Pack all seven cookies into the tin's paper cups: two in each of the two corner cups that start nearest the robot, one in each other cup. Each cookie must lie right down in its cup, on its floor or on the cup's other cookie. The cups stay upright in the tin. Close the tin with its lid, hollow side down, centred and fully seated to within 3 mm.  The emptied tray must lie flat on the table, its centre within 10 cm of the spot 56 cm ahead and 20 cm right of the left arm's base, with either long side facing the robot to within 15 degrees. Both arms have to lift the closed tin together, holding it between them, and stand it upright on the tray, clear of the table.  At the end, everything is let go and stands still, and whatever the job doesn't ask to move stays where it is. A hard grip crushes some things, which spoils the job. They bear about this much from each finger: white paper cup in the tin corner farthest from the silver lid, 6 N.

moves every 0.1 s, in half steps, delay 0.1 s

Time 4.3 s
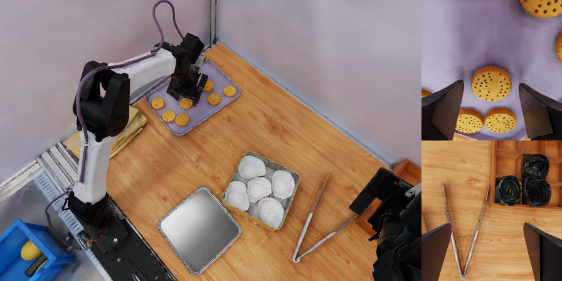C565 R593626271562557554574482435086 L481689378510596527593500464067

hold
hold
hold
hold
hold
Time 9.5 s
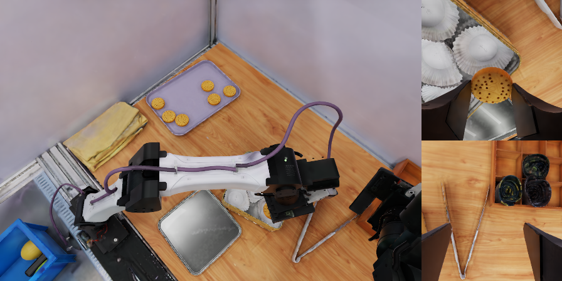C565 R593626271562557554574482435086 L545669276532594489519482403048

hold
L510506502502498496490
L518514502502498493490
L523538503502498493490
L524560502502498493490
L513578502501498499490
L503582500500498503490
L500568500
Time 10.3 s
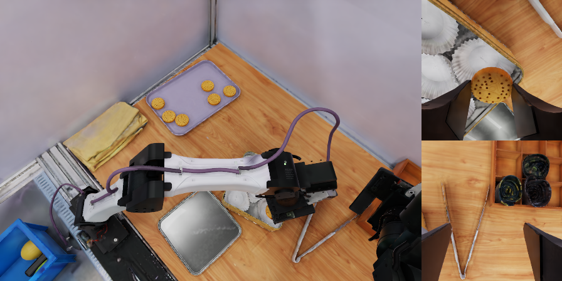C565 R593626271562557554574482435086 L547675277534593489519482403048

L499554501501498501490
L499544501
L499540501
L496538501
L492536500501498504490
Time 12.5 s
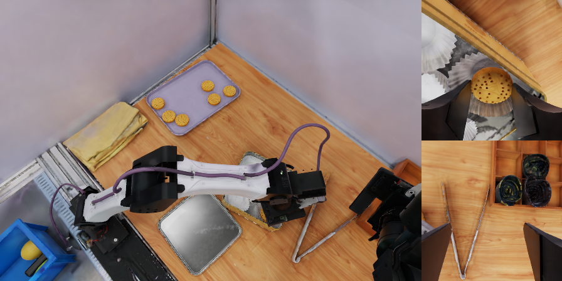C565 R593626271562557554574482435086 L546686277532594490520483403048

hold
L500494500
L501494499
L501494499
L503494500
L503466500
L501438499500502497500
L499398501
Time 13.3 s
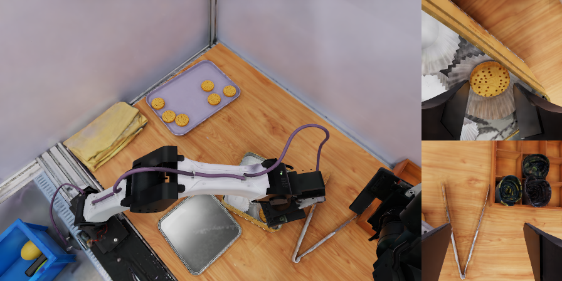C565 R593626271562557554574482435086 L546687277531595490520483403053

L499362501
L482362536503490494500
L457378571506480497500
L439424622510468499500
L440458663514456495500
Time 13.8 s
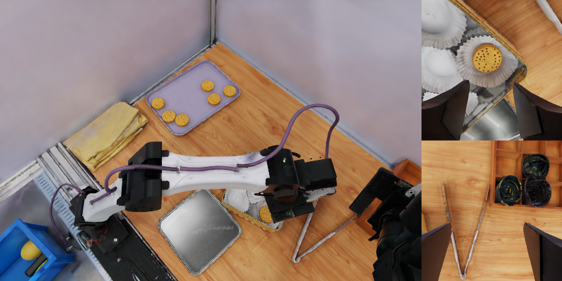C565 R593626271562557554574482435086 L545670280534594491522483404053

L434492682517452498500
L441508681518452496500
L449502676521454493500
L451490671523454489500
L451478674524454488500
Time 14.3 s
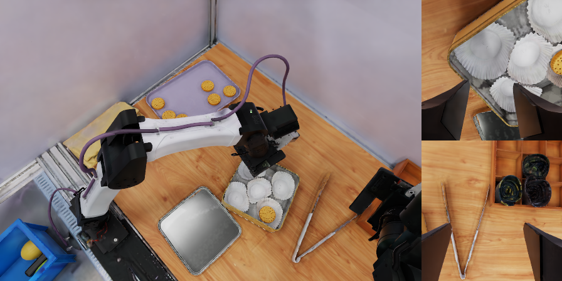C565 R593626271562557554574482435086 L531673312530595507550490414053

L448474677526452486500
L446476678526452486500
L444482676526452489500
L442486674524454491500
L442490677524452493500
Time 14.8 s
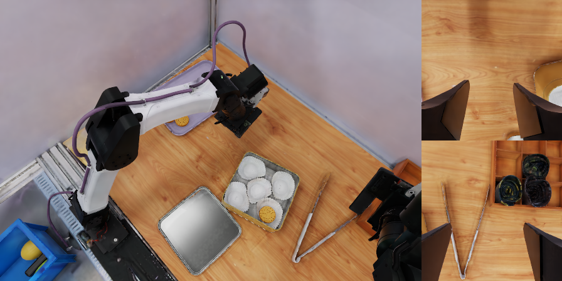C565 R593626271562557554574482435086 L520674343529592526573496432053

L444498678523452495500
L446504684523452495500
L446512678521452496500
L444514673520454498500
L453508653520458498500
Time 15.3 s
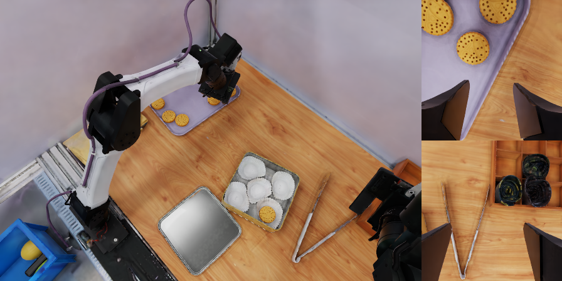C565 R593626271562557554574482435086 L508675375522588542590499456053

L459504633517464498500
L470500595514474500500
L477498569511480500500
L484498538506488503500
L490498521504492504500
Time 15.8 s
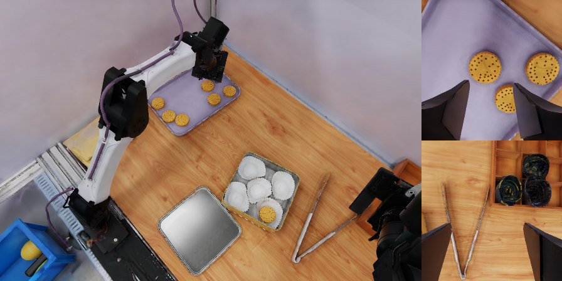C565 R593626271562557554574482435086 L502677395516584552596499473053

L491498517503494503500
L490500512503494503500
L490500512503494503500
L493500513503496503500
L494500511
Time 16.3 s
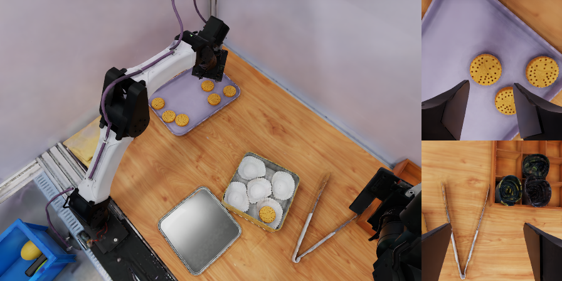C565 R593626271562557554574482435086 L502677395515584553596499474053

L494500508
L494502506
L494500503
L497500503
hold
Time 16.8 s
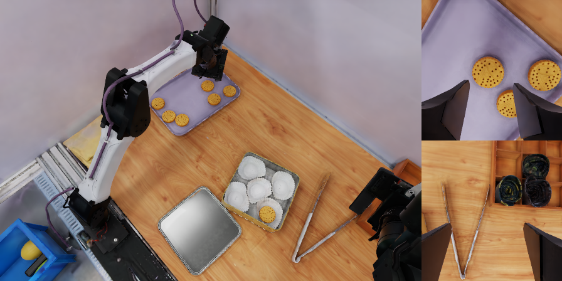C565 R593626271562557554574482435086 L501677397514583554597500475053

hold
hold
hold
L504506507503500500513
L505514514506500497513
L503536514506498497510
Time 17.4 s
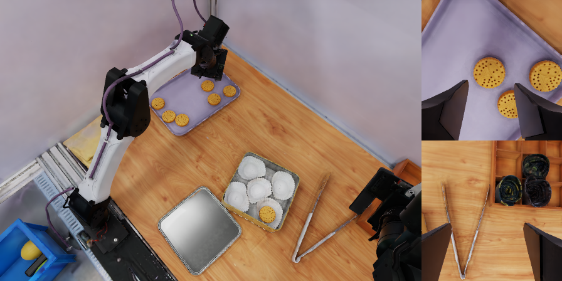C565 R593626271562557554574482435086 L501677397513583554597501475061

L501556516506498497500
L494568506
L492568500499500501500
L494552497
L499536499499500501500
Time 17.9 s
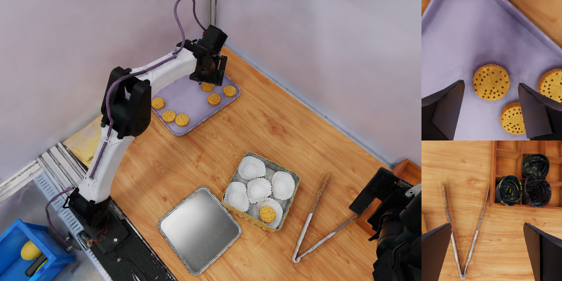C565 R593626271562557554574482435086 L500685398513583554597501476066

L499524496
L499518496
L500514497
L500512497
L500512497
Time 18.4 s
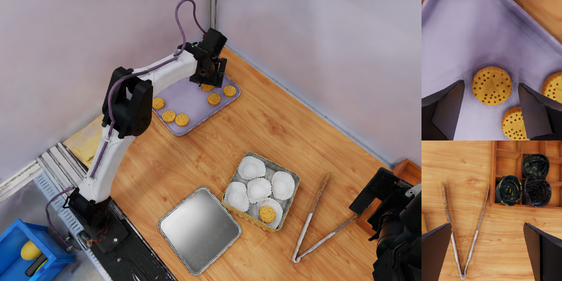C565 R593626271562557554574482435086 L500688398512583554597501476066

L500512497
L500512497
L499512496
L497510494
L499506496
hold
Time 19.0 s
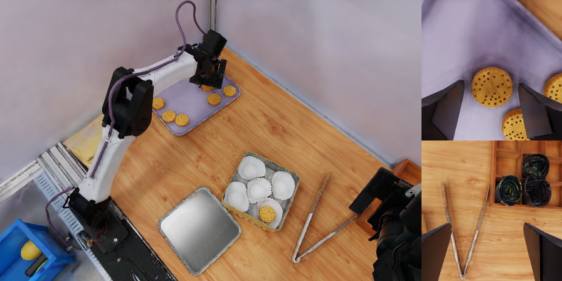C565 R593626271562557554574482435086 L500689398512583554597501476066

hold
hold
hold
L497500497500500500473
L499500499500500500473
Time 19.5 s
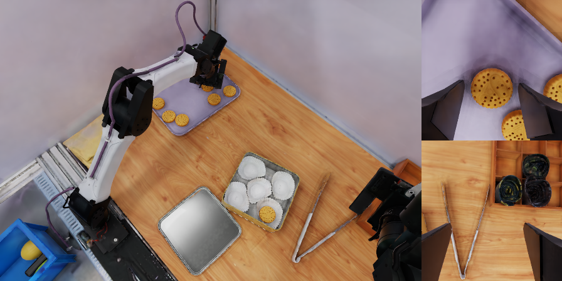C565 R593626271562557554574482435086 L500689398513583555597501476063

L497500497499500501480
L494500494497500503492
L494466494499500501492
L493432493499500501492
L489410486496500504490
L488390484496502504490
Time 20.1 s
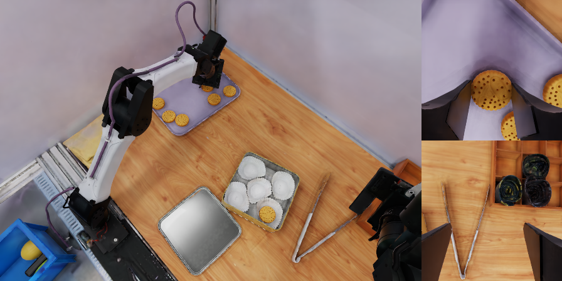C565 R593626271562557554574482435086 L499689397512584553597501477047

L497382497500502500490
L503388503
L510400510507502493490
L512420516510502493490
L511444514509502495490
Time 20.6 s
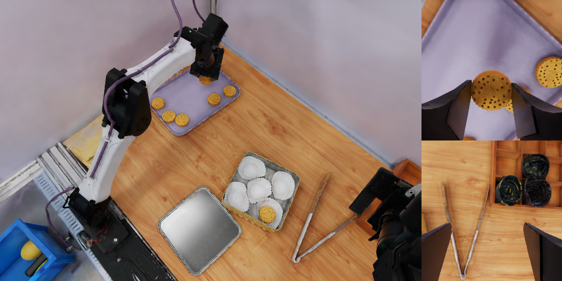C565 R593626271562557554574482435086 L499675396510585551597502477047

L510460513506502494490
L510474510504502496490
L508482509
L510486510504502496490
L511484512506502494490
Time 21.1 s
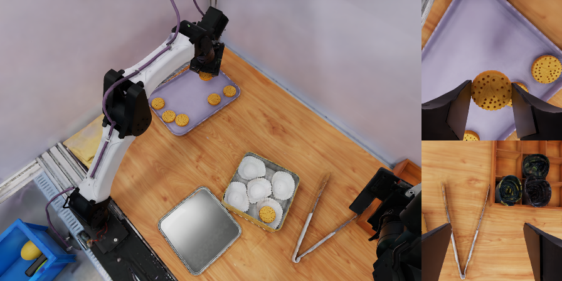C565 R593626271562557554574482435086 L499671396511585552597502477047

L511484512506502494490
L510486510504502496490
L508488509
L504496504
L501504499
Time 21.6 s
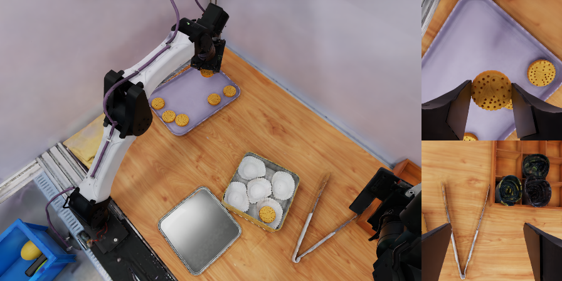C565 R593626271562557554574482435086 L500668398512583555597501476047

L500506497
L500506497
L500506497
hold
hold
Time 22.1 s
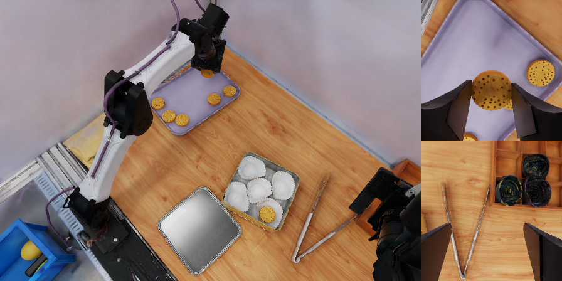C565 R593626271562557554574482435086 L500669398513583554597501476047

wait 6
L512496489503504497490
L523492481506508497490
L548488440506520497490
L573454411512530492490
L600422382516540488490
L618400371519544482490
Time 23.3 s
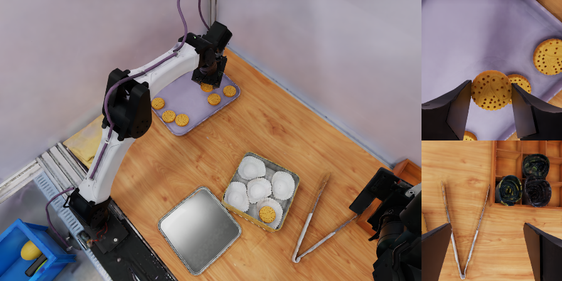C565 R593626271562557554574482435086 L502679387511588546595505469047

L616404370517544481490
L602426367512542486490
L592446365507540490490
L588454363506540492490
L590454359506542492490
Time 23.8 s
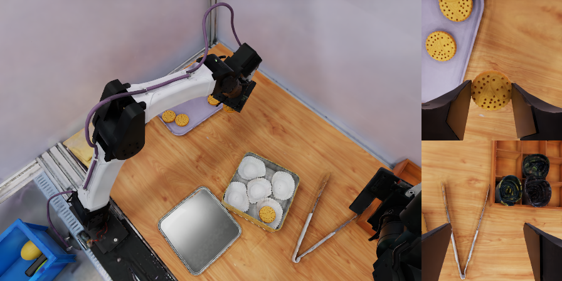C565 R593626271562557554574482435086 L522671360527586543583502444047

L588448358507542490490
L591446358507542487490
L590448359507542487490
L590456359505542487490
L590462359505542487490
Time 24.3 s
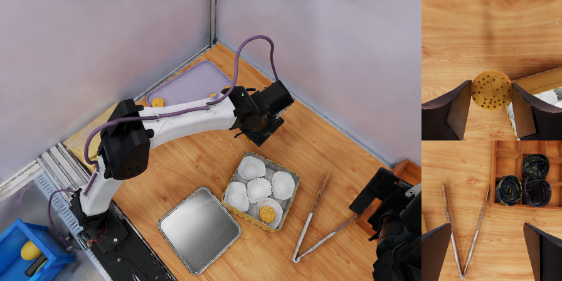C565 R593626271562557554574482435086 L538670332538586534564503423047

L592470365505540487490
L595480368505540487490
L585498386502534490490
L570514403500530494490
L551512435500520494490
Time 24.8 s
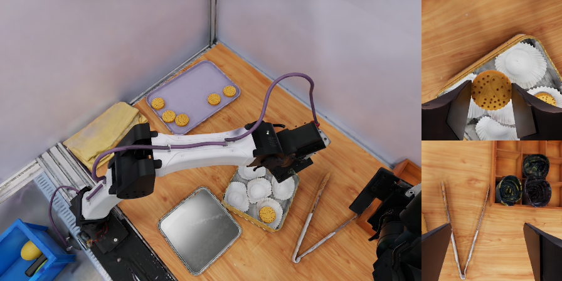C565 R593626271562557554574482435086 L553669306548584524542501409047

L541498458502514493490
L529486478502508493490
L524478488502504490490
L519480491502504493490
L513484490500504494490
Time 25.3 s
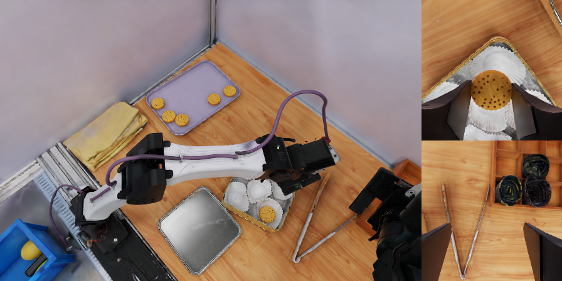C565 R593626271562557554574482435086 L557672300549585521537501407047

L513484490500504494490
L513484490500504494490
L513486490500502494490
L509490492
L506496494
L504498499
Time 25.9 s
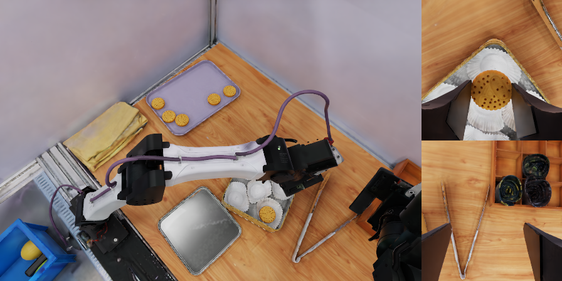C565 R593626271562557554574482435086 L558670299551584520535501406047

L503498503
L503498503
L503498503
L503498503
hold
hold
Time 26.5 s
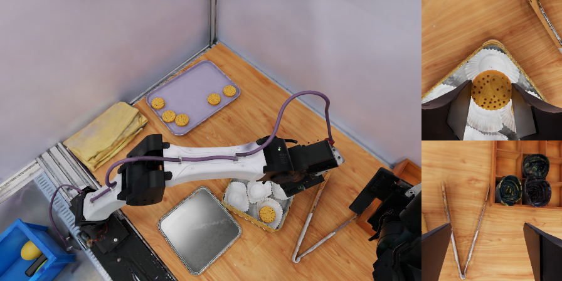C565 R593626271562557554574482435086 L559670298552583520535501406047

hold
L507506504500500497490
L513514505500500494490
L514536506
L508560506
L493574504500500506490
L482576501500500511490
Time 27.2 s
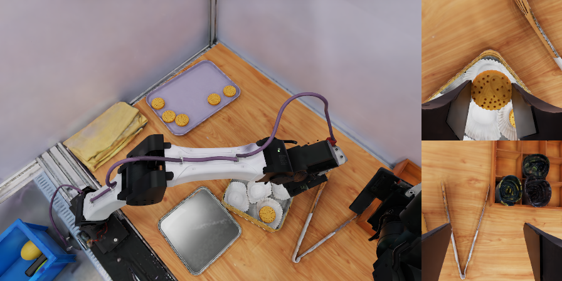C565 R593626271562557554574482435086 L562671299556580520535499406047

L482556501500500511490
L484536501500500508490
L489526503500500506490
L486524503500500506490
L486524503500500506490
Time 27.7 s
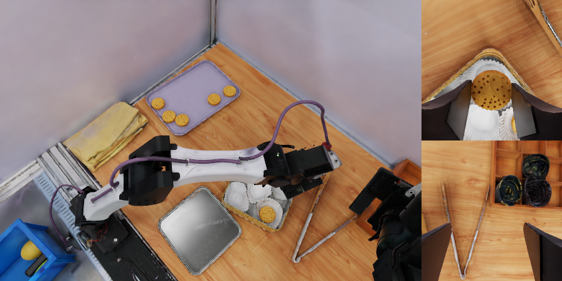C565 R593626271562557554574482435086 L561676298555581520535500406047

L483526502500500508490
L484520501500500508490
L493512501
L493510501
L493510501
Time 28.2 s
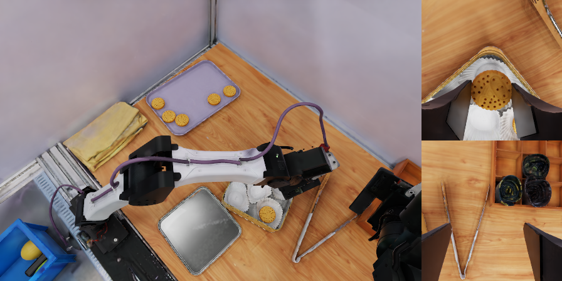C565 R593626271562557554574482435086 L561678298553582520535500406047

L494506500
L494502500
hold
hold
L503496500
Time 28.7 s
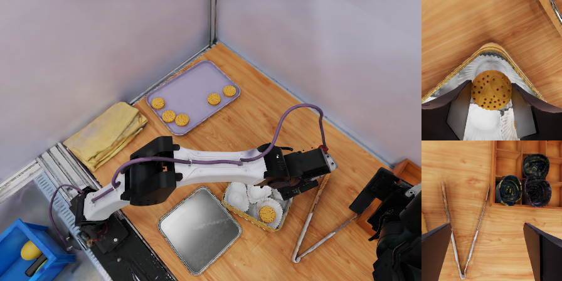C565 R593626271562557554574482435086 L559680298551584520535501406047

L503496500
L503496500
L504496502
L504496502
L503496500
L504496502
L504496502
L504494502
L504496502
L504496502
L507500502502500496490
L508502503
L508512503
L506524503
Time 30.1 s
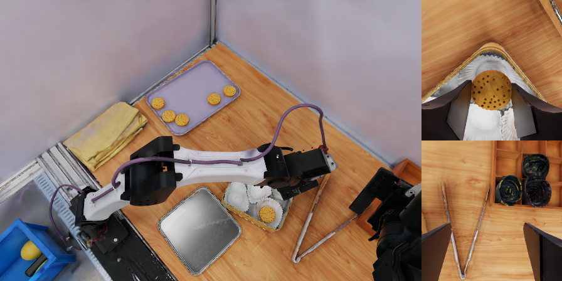C565 R593626271562557554574482435086 L560680298552583520534501406047

L500530503
L493536501
L490534501
L490526501
L494516503
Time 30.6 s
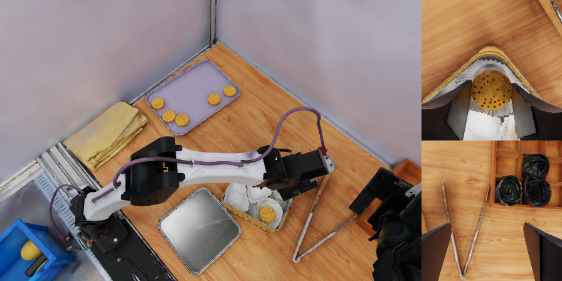C565 R593626271562557554574482435086 L560682298553583520534501406047

L493516501
L492516500
L490518501
L490514501
L496508501
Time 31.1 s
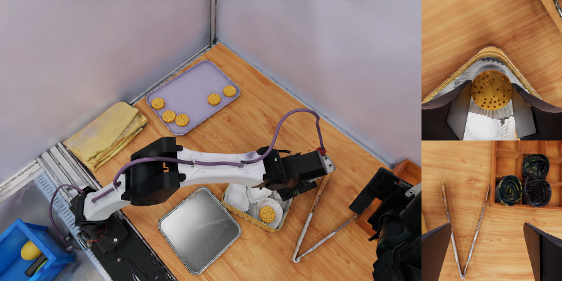C565 R593626271562557554574482435086 L560684298553583520534501406047

hold
L501496501
hold
hold
hold
